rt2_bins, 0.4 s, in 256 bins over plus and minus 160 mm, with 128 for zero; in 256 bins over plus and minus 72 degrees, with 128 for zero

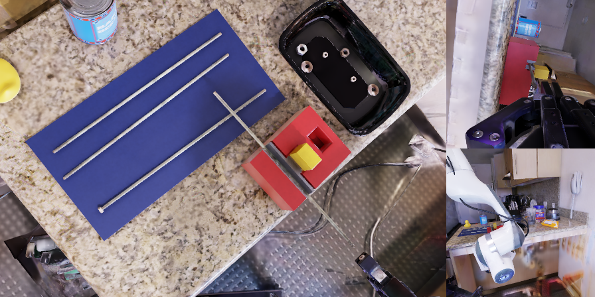R 347 -146 60, 73 69 1, -14 12 98, 6. Camera 455 200 708, 10 -19 -98, -2 -98 19

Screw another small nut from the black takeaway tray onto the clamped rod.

0 127 127 129 128 128 128 255
